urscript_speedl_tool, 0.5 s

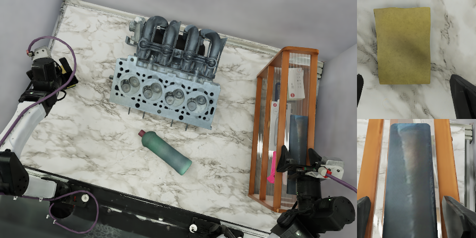R 341 756 14, 10 26 96, 99 -1 -10, 72. L -459 984 295, -27 73 63, 93 1 38, 87. Camera 1072, 0 99 14, 100 0 0

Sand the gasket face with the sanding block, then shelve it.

speedl(in_tool([0.100, -0.017, -0.030, 0.06, -0.08, -0.05]), a=5) # right
rq_move(41) # right
speedl(in_tool([0.000, 0.000, 0.000, 0.00, 0.00, 0.00]), a=5) # left
rq_move(0) # left
